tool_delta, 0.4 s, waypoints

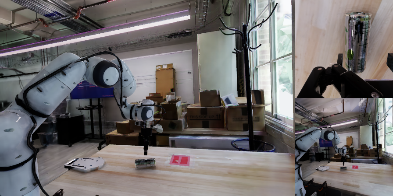R -38 399 986, -10 99 -1, 1 -1 -100, 74. Camera 501, 0 5 100, 100 7 0

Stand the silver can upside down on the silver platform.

R515494578500503501501
